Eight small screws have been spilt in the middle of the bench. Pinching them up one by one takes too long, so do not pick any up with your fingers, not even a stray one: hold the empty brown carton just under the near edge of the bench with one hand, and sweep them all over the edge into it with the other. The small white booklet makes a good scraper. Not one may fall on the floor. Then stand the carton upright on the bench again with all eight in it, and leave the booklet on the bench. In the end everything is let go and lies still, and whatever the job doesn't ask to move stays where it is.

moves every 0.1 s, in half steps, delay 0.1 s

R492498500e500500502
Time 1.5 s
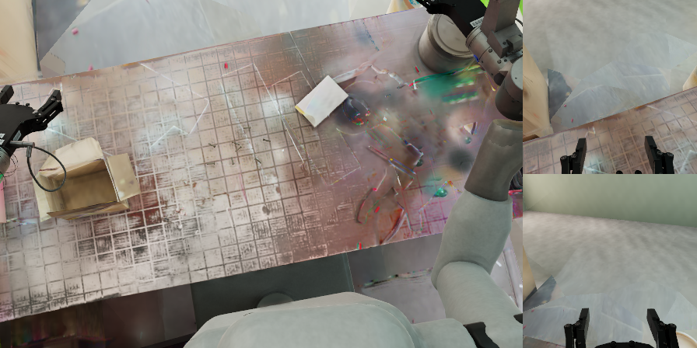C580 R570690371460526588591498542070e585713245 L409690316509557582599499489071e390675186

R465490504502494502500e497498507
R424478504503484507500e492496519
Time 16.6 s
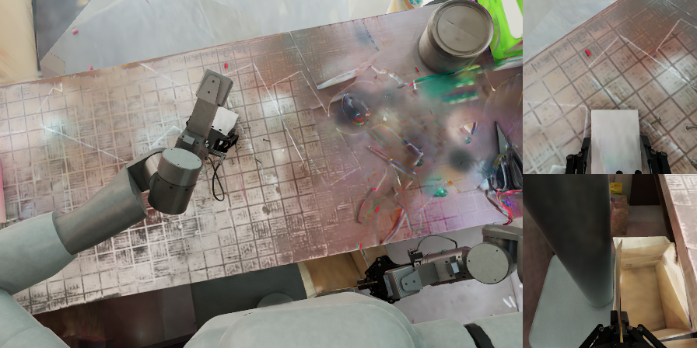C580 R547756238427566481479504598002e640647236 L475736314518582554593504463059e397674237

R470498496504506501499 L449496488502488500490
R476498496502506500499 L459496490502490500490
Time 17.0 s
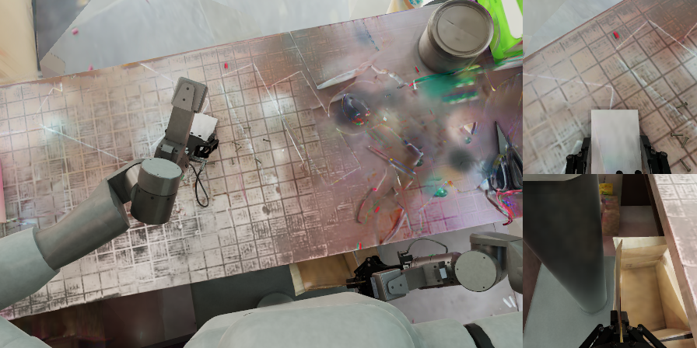C580 R543756238427566486482502598002e640648237 L467736311514582555595505469059e393672232

R488498498 L480494498502496500490
R489498496502502500499 L480494500502494500490
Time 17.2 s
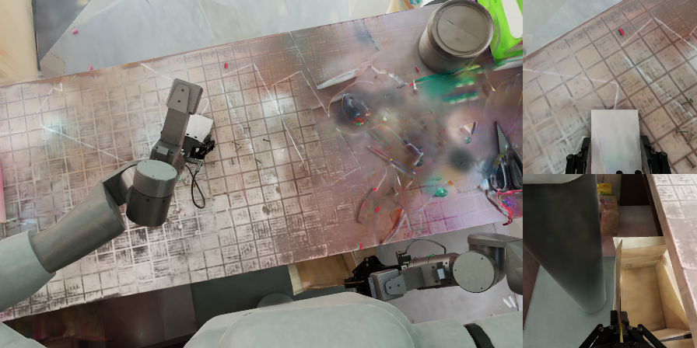C580 R542756238427567486483502599002e640649237 L465736311513582555595505470059e392672230

R490500498 L486496499
R493500495 L486496499502496498490
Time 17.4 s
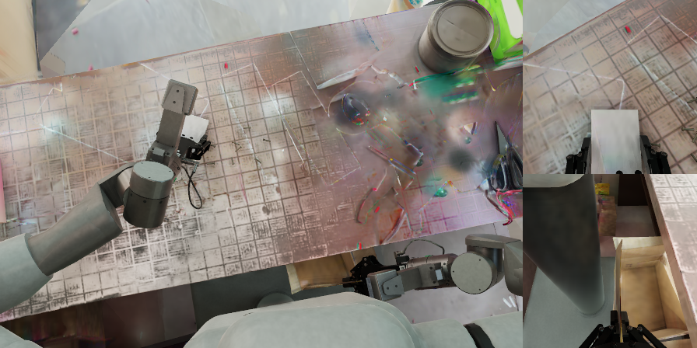C580 R541756238426567488484500599002e640649237 L463736311512582556596505471059e392671229

R493500497 L486494499
R490498498500502500498 L486494499502496500490
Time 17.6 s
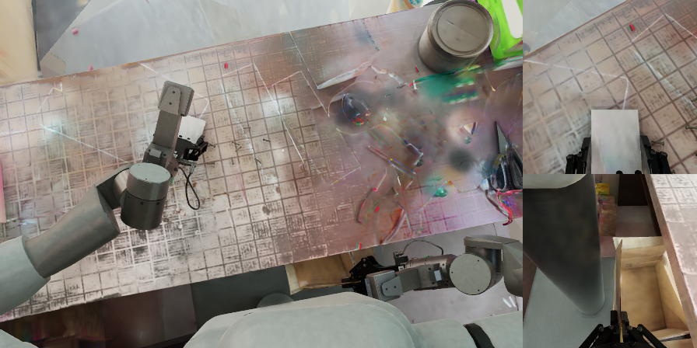C580 R541756238427567488484500599002e640649237 L462736310512582556596505472059e391671228

R492498499 L487494502e498506489
R495498495 L496496501e500508492
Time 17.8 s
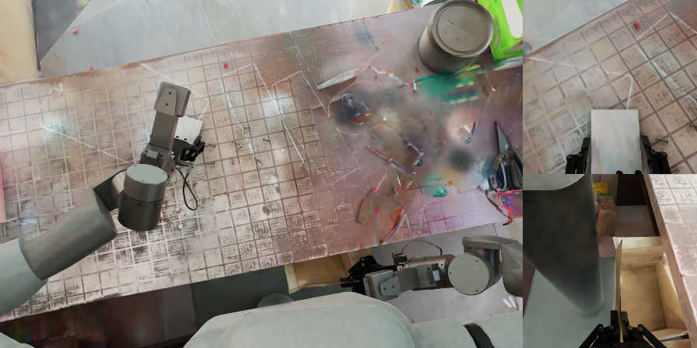C580 R540756239426567489485500599002e640650237 L461736310511582556596505473059e391671227

R497500495 L498496502
R497500495 L499494504
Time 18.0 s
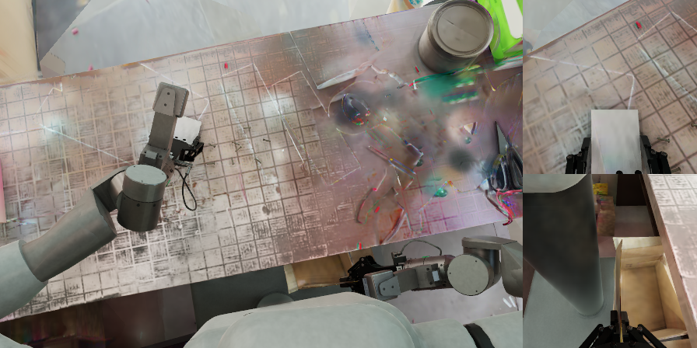C580 R540756238426567488485500599002e640650238 L460736310511582556596505474059e391672226

R499500496 L499494504
R499500496 L499494504
L499494504
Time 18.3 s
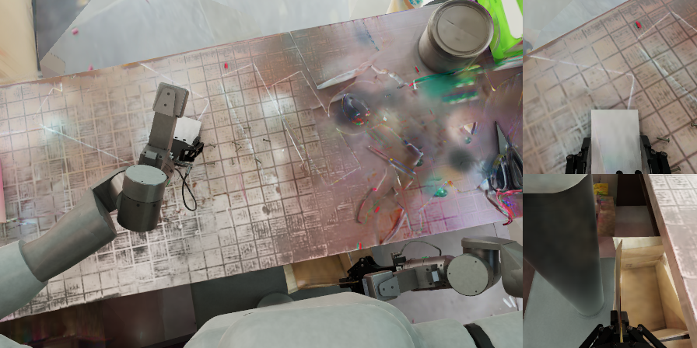C580 R540756238426567488485500599002e640650238 L460736310511582556596505474059e391672226

L499496504
L500498502
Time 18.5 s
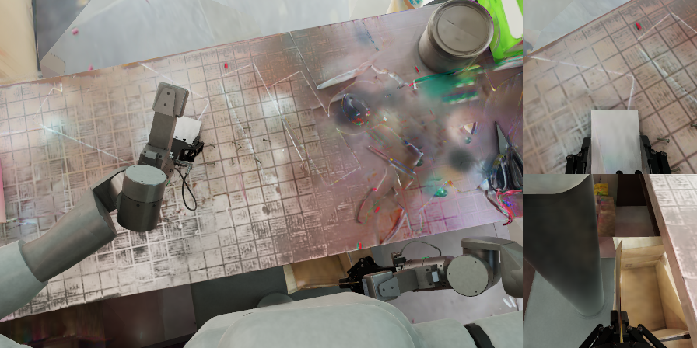C580 R540756238426567488485500599002e640650238 L460736310511582556596505474059e391672226

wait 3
L505510505500510500490
L512520510500520500490
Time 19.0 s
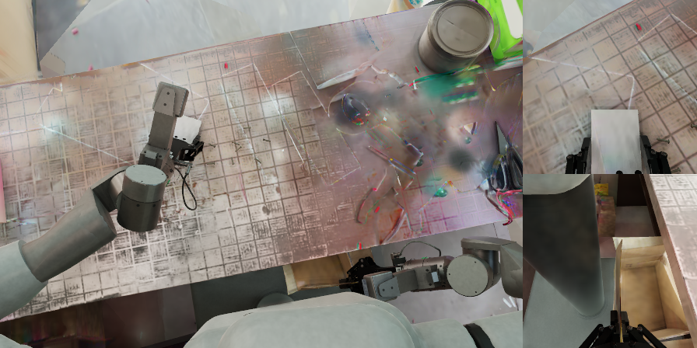C580 R540756238426567488485500599002e640650238 L461736311513581557596505471059e391671226

L527518499498518500490
L541508489500512500490
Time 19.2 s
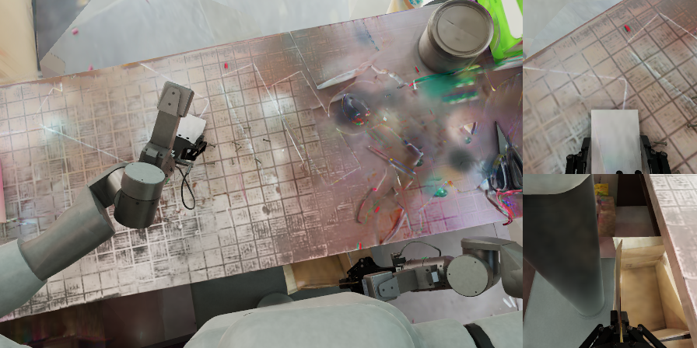C580 R540756238426567488485500599002e640650238 L463738311516582555594505465059e391672227

L563502479500514500490
L573504471498516500490
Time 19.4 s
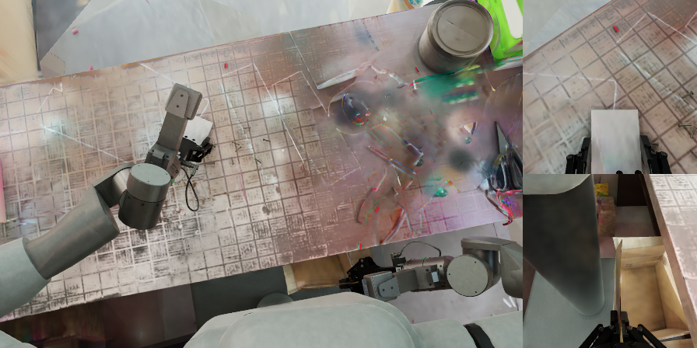C580 R540756238426567488485500599002e640650238 L468738310518581556592506461059e392673229

L578504466498518500490
L576504465498518500490
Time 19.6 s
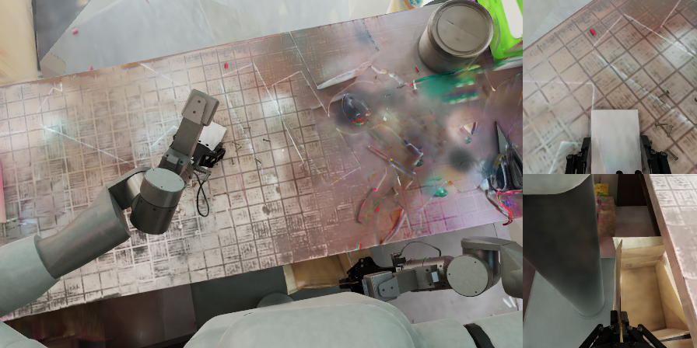C580 R540756238426567488485500599002e640650238 L475738307521581554590506456059e394675231

L574502463498518500490
L572502463500518500490e526532515
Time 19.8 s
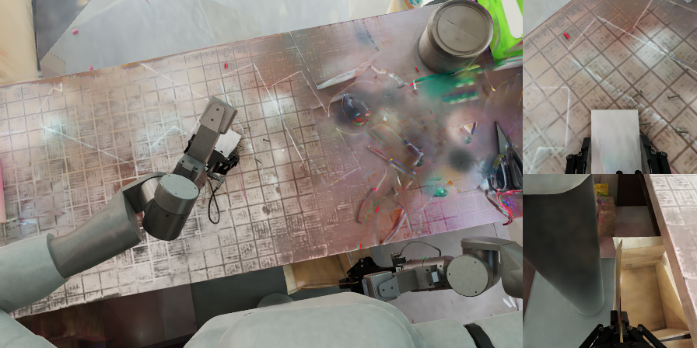C580 R540756238426567488485500599002e640650238 L482738304524581553587506451059e397677234

L571502458500520500490e526534513
L571504456498518498490
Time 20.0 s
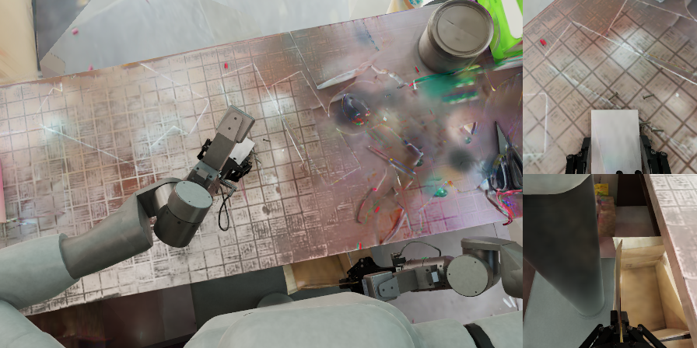C580 R540756238426567488485500599002e640650238 L489738300527581551583506445059e399680235

L569502458498518498490
L568504454498520500490
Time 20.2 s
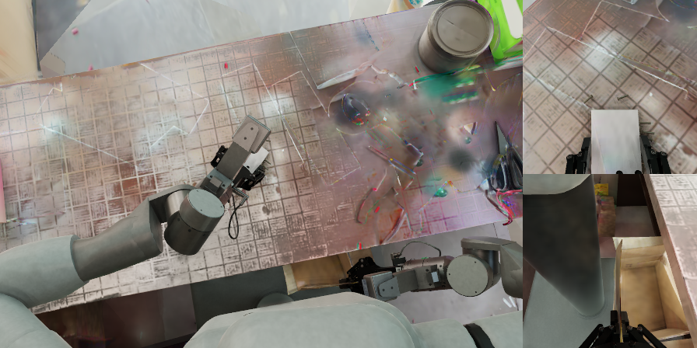C580 R540756238426567488485500599002e640650238 L495738297531581549580506441059e402682237

L566502451498522500490
L565502449498524500490
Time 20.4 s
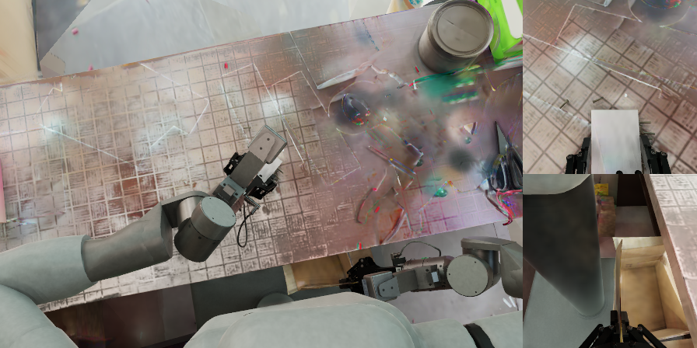C580 R540756238426567488485500599002e640650238 L501738292534581547576506435059e404683239

L563502447498524500490
L561502446500526500490
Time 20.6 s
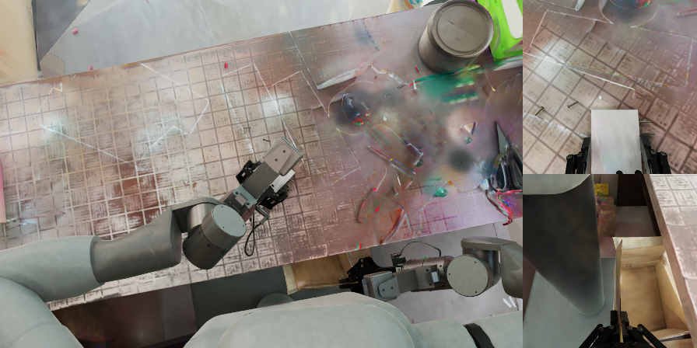C580 R540756238426567488485500599002e640650238 L507738288538582544570505429059e406685241

L559502444500528500490
L556502441498528500490
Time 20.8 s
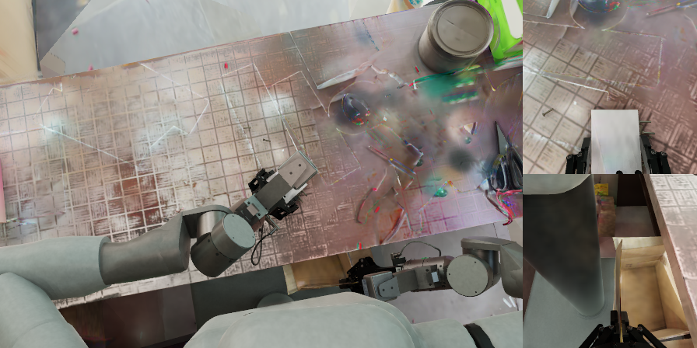C580 R540756238426567488485500599002e640650238 L513738283542581541564506423059e408686242

L554500439498530500490
L550500438500532500490
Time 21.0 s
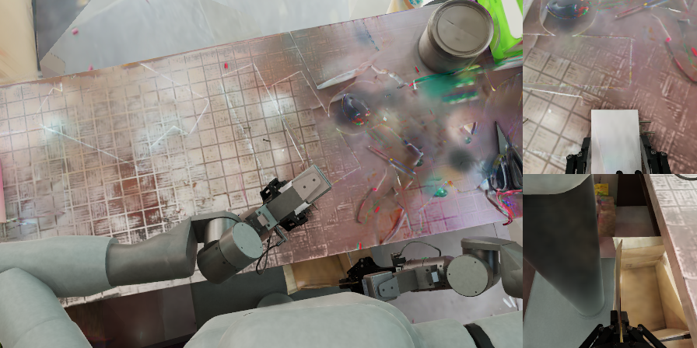C580 R540756238426567488485500599002e640650238 L518738277546581536556505417059e410686244

L547502436500534500490
L542502437498534500490e516474536
